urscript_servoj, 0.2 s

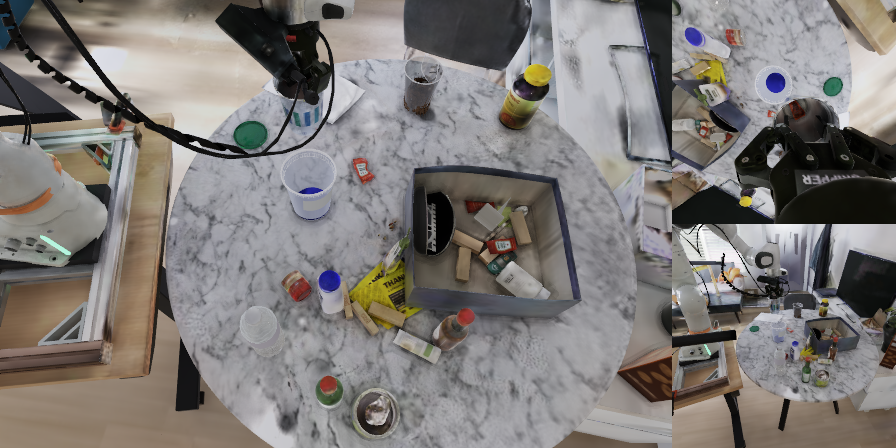R joints 13 -5 3 -136 2 133 -23, 472 140 298, 0 2 -100, -61 79 1, 49. Camera 489 -434 880, 4 45 -89, 100 -7 0
servoj([0.2283, -0.0936, 0.0534, -2.3695, 0.0269, 2.3154, -0.3958])
rq_move(112)

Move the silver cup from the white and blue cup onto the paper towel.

servoj([0.2854, 0.1136, 0.1131, -2.2338, -0.0233, 2.3699, -0.2615])
rq_move(113)
